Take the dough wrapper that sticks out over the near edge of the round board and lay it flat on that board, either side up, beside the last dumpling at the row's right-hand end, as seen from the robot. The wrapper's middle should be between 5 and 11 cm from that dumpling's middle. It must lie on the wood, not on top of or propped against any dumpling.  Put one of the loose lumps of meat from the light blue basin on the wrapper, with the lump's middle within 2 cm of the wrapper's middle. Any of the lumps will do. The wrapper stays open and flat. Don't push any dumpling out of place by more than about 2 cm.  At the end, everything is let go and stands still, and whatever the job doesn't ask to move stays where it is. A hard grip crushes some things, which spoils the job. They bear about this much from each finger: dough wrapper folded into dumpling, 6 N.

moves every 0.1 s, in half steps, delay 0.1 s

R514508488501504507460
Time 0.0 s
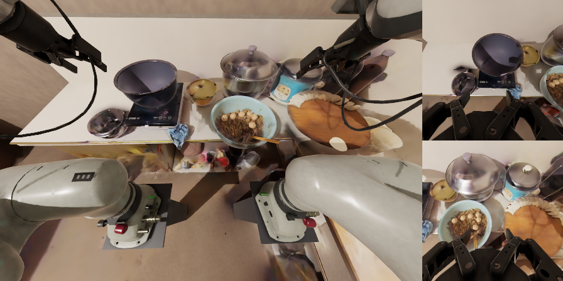C559 R585562352500590544600499503088e574511203 L404557348500588548600498505089e427512199

R526516478502508514460
R554532453507516529460
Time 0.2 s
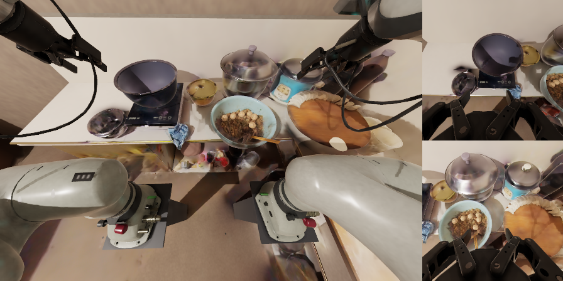C559 R586563350498590544600502500081e574513202 L404557348500588548600498505089e427512199

R572544437510522539460
R589552425513522545464
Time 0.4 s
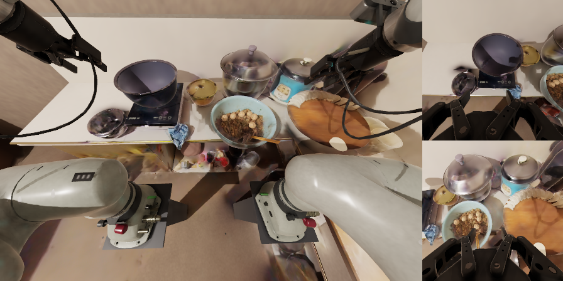C559 R593567345491588547599514493062e572518198 L404557348500588548600498505089e427512199

R587552426511522546473
R588552428510524547483
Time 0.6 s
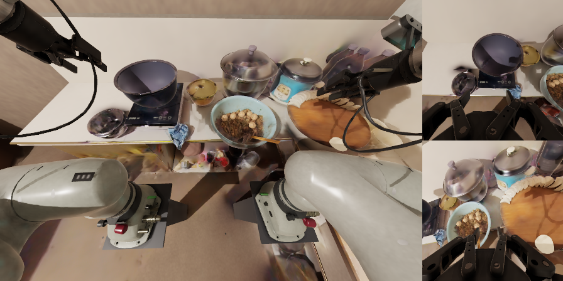C559 R602572337481583552594531485044e567525194 L404557348500588548600498505089e427512199

R588552428510524547492
R587556429510524545500
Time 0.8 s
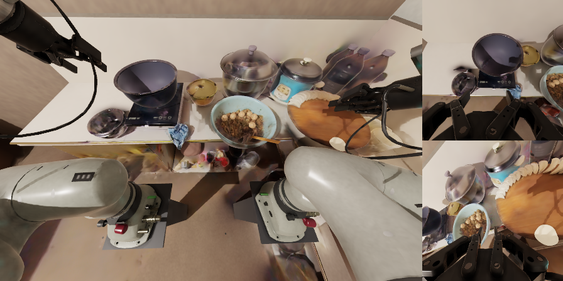C559 R611577330472577558584548477031e562527193 L404557348500588548600498505089e427512199

R588558431510524545500
R585564433510522545500
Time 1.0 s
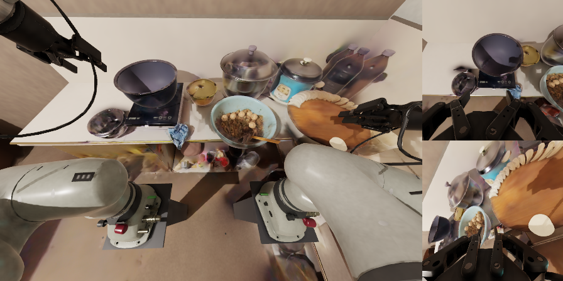C559 R620583322465569563572563471031e561525195 L404557348500588548600498505089e427512199

R584568435511522546500
R579572442511522546500
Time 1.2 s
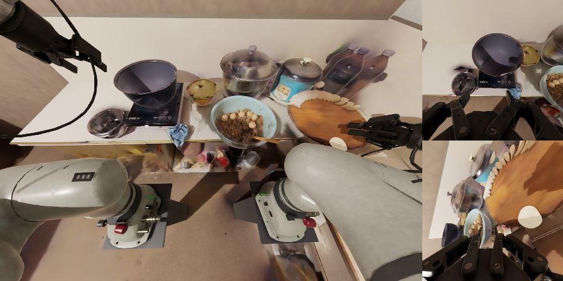C559 R627589316462563568561572468031e563522196 L404557348500588548600498505088e427512199

R575576445510522545500
R561570457509518537500
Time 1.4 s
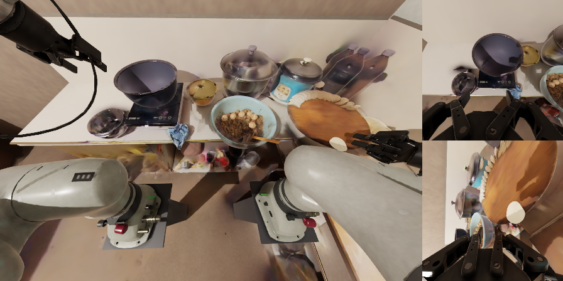C559 R637598308458550575540585466031e573519197 L404557348500588548600498505088e427512199

R549560465508516530500
R530540479504510520500
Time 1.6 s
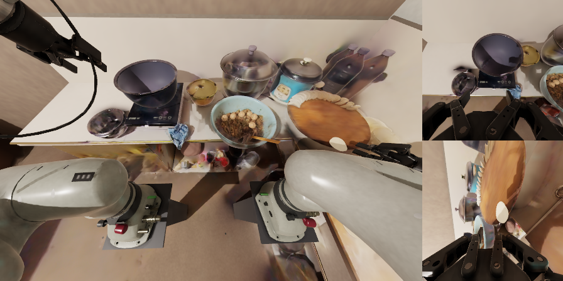C559 R643605304457542580526590466031e581520197 L404557348500588548600498505088e427512199

R518526484503506513500
R508508493502502506500
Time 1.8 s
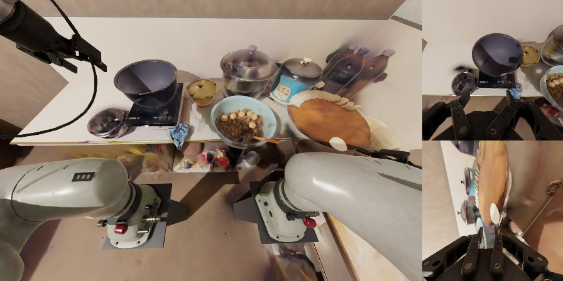C559 R646609302457539582519592466031e585522196 L404557348500588548600498505088e427512199

R504502499
hold
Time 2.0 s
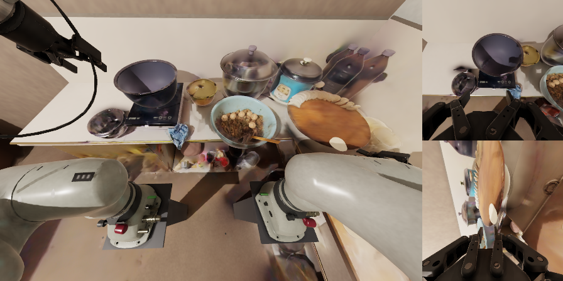C559 R647610301457537582517593467031e586523196 L404557348500588548600498505088e427512199

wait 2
R497510505
R495524510
R495536518
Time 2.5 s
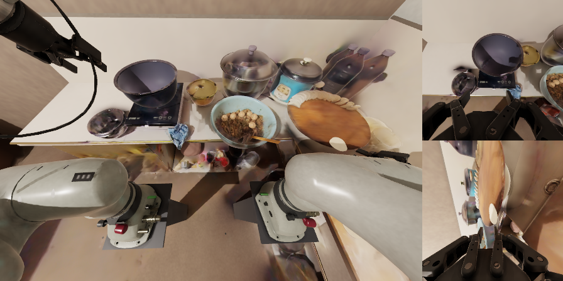C559 R646611302457537582517593467031e587523196 L404557348500588548600498505088e427512199

R494540521
R490528525
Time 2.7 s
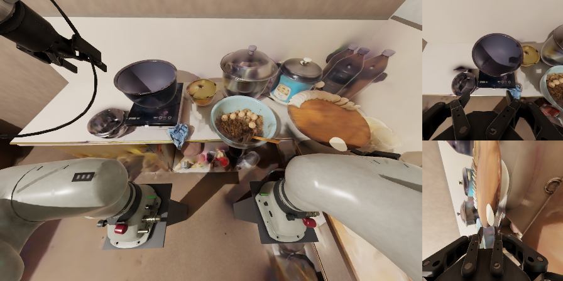C559 R646615304457537582517593467031e589525195 L404557348500588548600498505088e427512199

R487516527
R487504525
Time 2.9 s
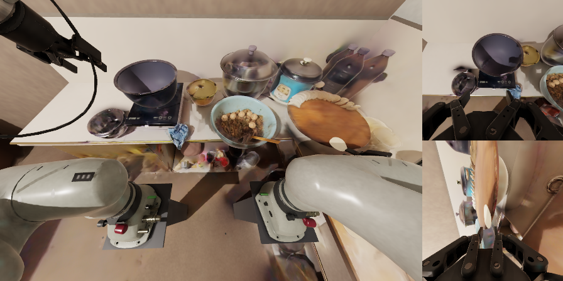C559 R644617306457537582517593467031e591526195 L404557348500588548600498505088e427512199

R489502523
R493500519
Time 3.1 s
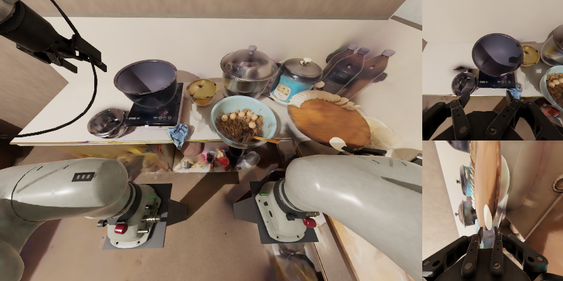C559 R643618309457537582517593467031e592526195 L404557348500588548600498505088e427512199

R495500518
R496498511
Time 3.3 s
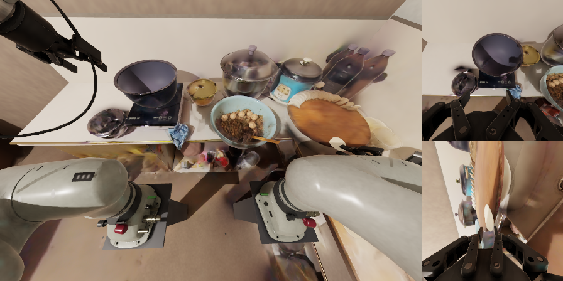C559 R642618311457537582517593467031e592526195 L404557348500588548600498505088e427512199

R497498508
hold
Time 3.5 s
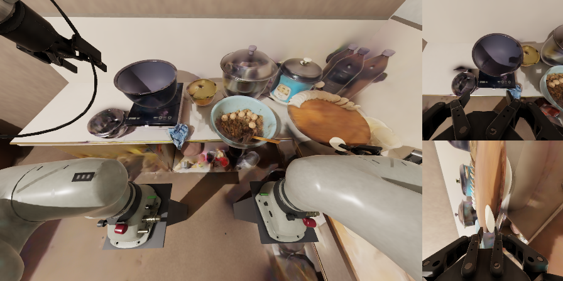C559 R642618312457537582517593467031e593526195 L404557348500588548600498505088e427512199

hold
hold
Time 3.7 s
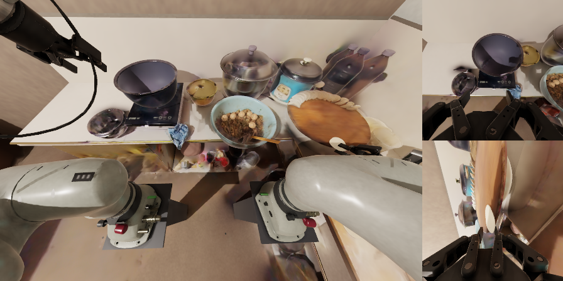C559 R641618312457537582517593467031e593526195 L404557348500588548600498505088e427512199

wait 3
R500494500
R503488500
R502480499
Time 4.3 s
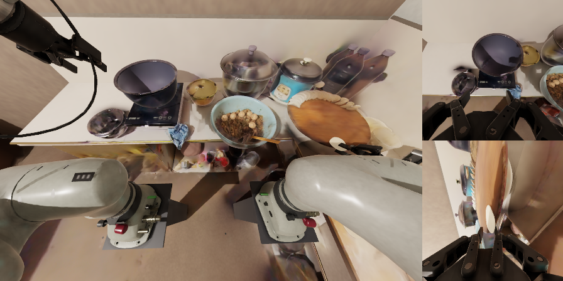C559 R642617312457537583517593467031e592526195 L404557348500588548600498505088e427512199

R499478498
R499486498498500501472
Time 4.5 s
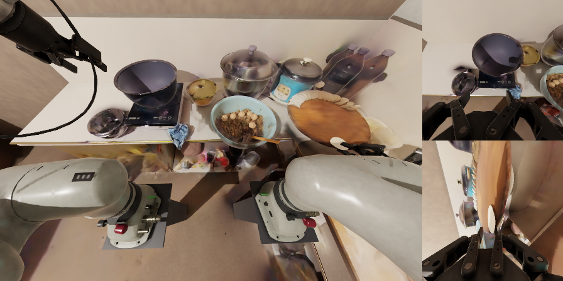C559 R642615312457537583517593467031e592526195 L404557348500588548600498505088e427512199

R497494500497500500472
R497500500499498498474
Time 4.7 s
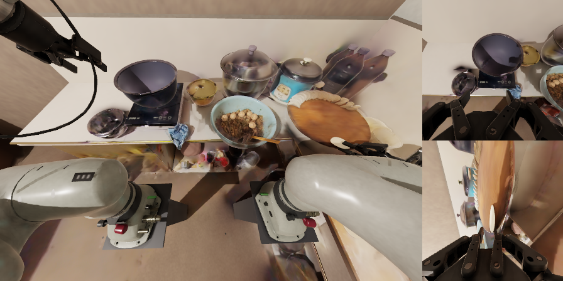C559 R642613312458537583517593467024e590525195 L404557348500588548600498505088e427512199

R499500498500500500484
R500498497500500500493
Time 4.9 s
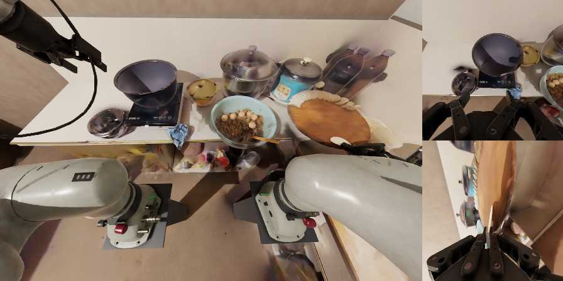C559 R642613313457538582517593467006e590525195 L404557348500588548600498505088e427512199

R500494497
R499480498
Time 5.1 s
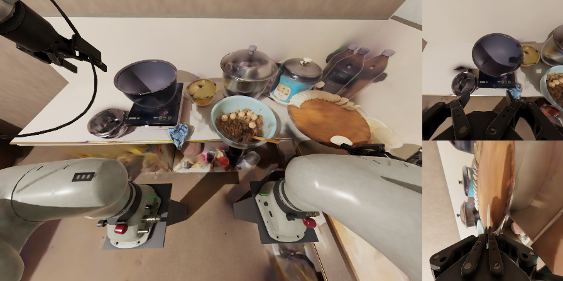C559 R642613312458537583517593467003e590525195 L404557348500588548600498505088e427512199

R499468498
R497462497
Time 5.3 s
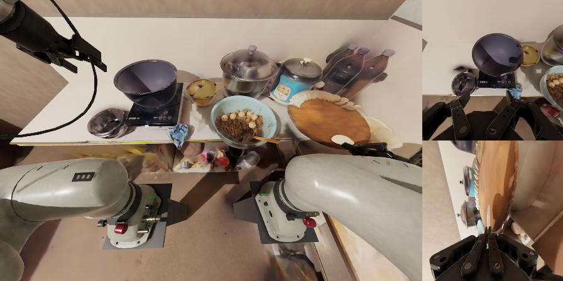C559 R642610312458537583517593467003e588524195 L404557348500588548600498505088e427512199

R496466498
R497476500
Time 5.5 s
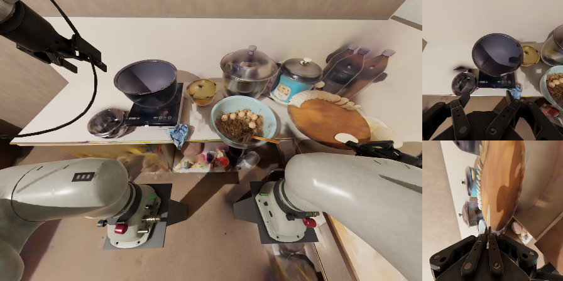C559 R642607312458537583517593467003e586523195 L404557348500588548600498505088e427512199

R497484500
R499494498
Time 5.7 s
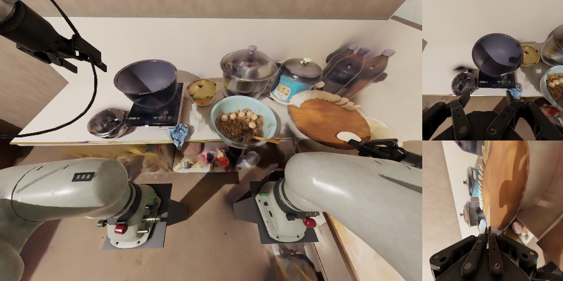C559 R642604312458537582517593467003e585523196 L404557348500588548600498505088e427512199

hold
hold
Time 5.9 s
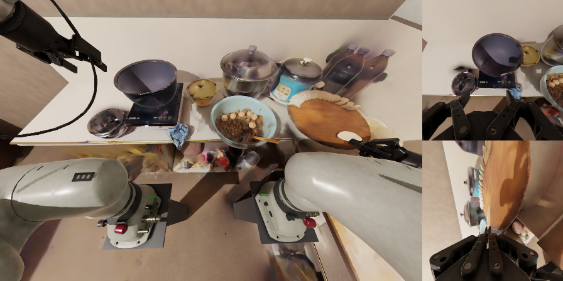C559 R642604312458537583517593467003e584523196 L404557348500588548600498505088e427512199

hold
R507500508
R517502514
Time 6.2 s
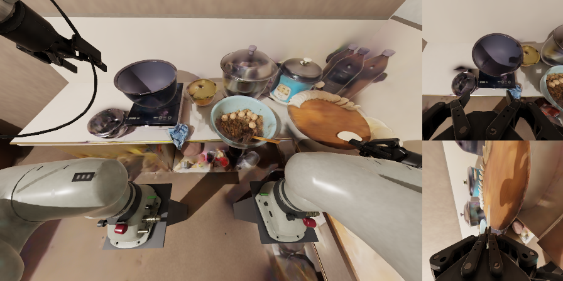C559 R642604312458537582517593467003e585523196 L404557348500588548600498505088e427512199

R540502534
R558504548
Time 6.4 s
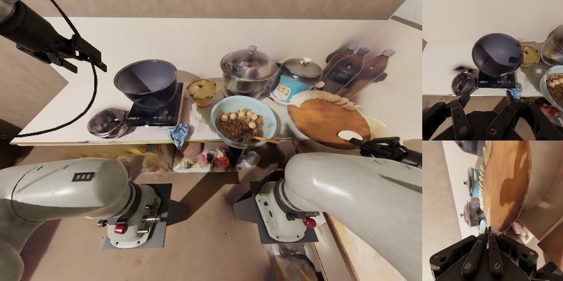C559 R644604314458538582518593467003e588523196 L404557348500588548600498505088e427512199

R572504564
R580504568
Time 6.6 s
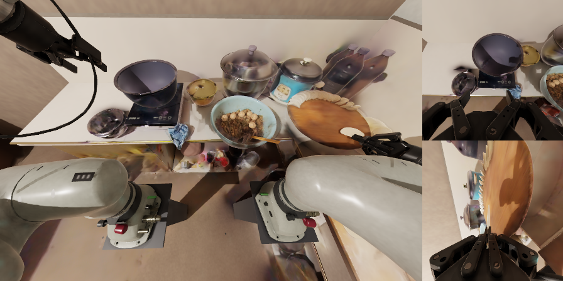C559 R648604318458538582518592466003e593523197 L404557348500588548600498505088e427512199

R585504569
R583504568
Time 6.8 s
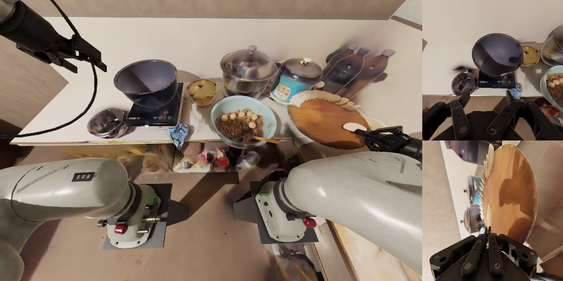C559 R659604327458538582518592466003e607526201 L404557348500588548600498505088e427512199

R582504569
R580504568
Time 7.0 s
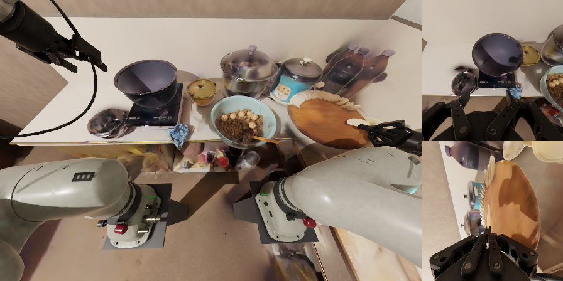C559 R667605334458538582518593466003e616529205 L404557348500588548600498505088e427512199

R575510562
R569518554
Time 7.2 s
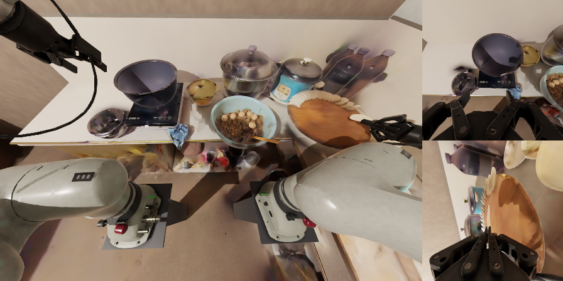C559 R675605341458538582518593467003e625532210 L404557348500588548600498505088e427512199

R551526540
R540528531
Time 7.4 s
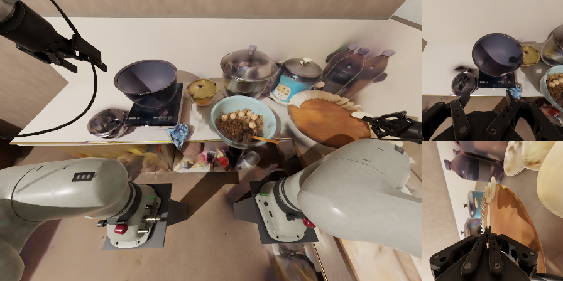C559 R682607347458538582517593467003e631535215 L404557348500588548600498505088e427512199

R524522516
R518516511
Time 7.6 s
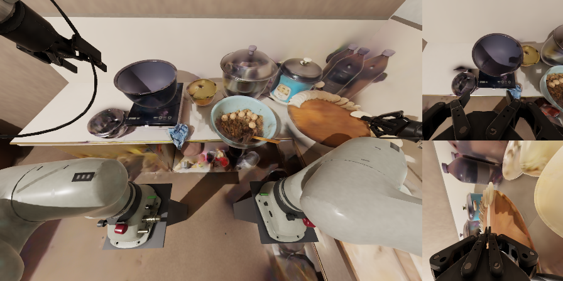C559 R685609350457537582517593467003e635538218 L404557348500588548600498505088e427512199

R505508503
R501504502
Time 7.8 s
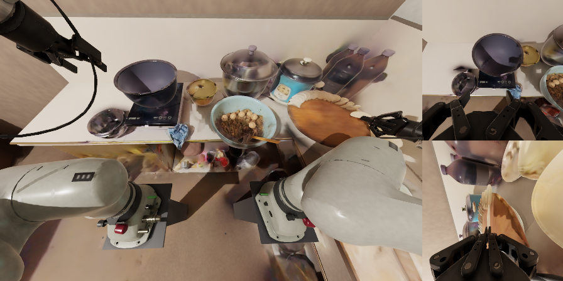C559 R686611350458537582517593467003e636539219 L404557348500588548600498505088e427512199

hold
hold
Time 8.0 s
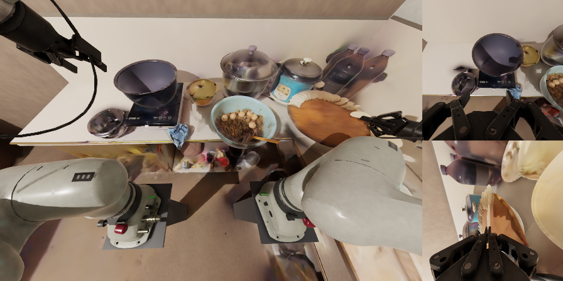C559 R686611350458537582517593467003e636539219 L404557348500588548600498505088e427512199

R502502499500500500515
R502500496500500500515
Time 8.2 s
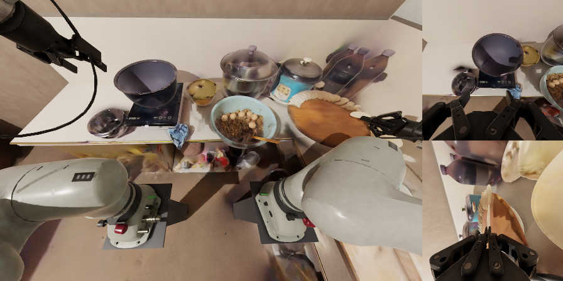C559 R687611350458538582517593467004e636539219 L404557348500588548600498505088e427512199

R507500486500500500513
R510500481
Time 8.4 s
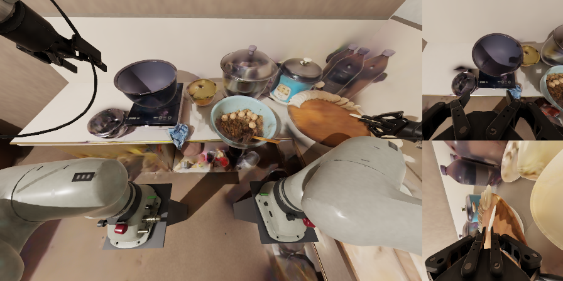C559 R687611350458538582517593467016e636539218 L404557348500588548600498505088e427512199

R515492474
R513486473
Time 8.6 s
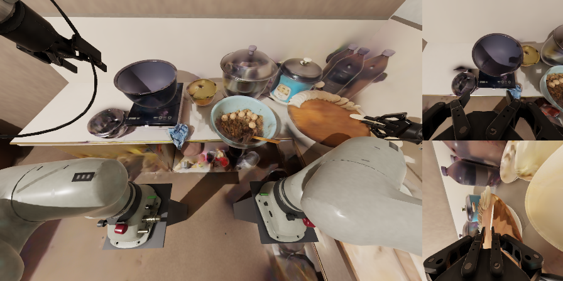C559 R688611348458538582517593467018e635540218 L404557348500588548600498505088e427512199

R489466481497498500500
R462450493496498498500
